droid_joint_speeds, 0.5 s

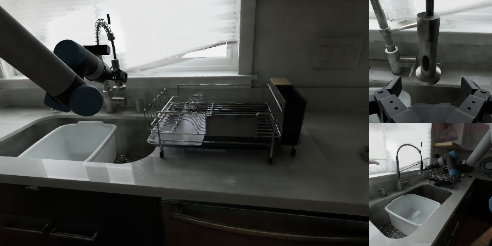R joints -190 -67 122 -199 -56 -21, 655 164 461, 76 44 -48, 50 -87 -1, 85. Camera 99 -608 660, 72 56 -40, 59 -80 -6

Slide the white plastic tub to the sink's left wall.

[0.31, 0.04, 0.18, 0.33, -0.54, 0.03, 0.00]
